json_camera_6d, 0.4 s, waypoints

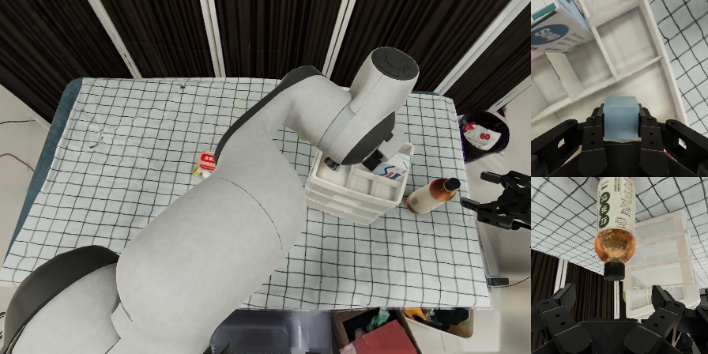R 493 27 677, -56 -32 76, -72 64 -26, 85. L 181 -43 709, -1 36 93, -69 67 -26, 30. Camera 861, 0 -37 -93
{"right": {"position": [0.493, 0.027, 0.677], "rotation": [0.405, 0.695, 0.595, -0.721, 0.643, -0.259], "gripper": 0.085}, "left": {"position": [0.181, -0.043, 0.709], "rotation": [0.722, 0.647, -0.246, -0.692, 0.672, -0.264], "gripper": 0.030}}

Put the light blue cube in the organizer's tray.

{"right": {"position": [0.493, 0.027, 0.677], "rotation": [0.404, 0.695, 0.595, -0.721, 0.642, -0.260], "gripper": 0.085}, "left": {"position": [0.180, -0.044, 0.710], "rotation": [0.723, 0.647, -0.244, -0.691, 0.673, -0.263], "gripper": 0.052}}
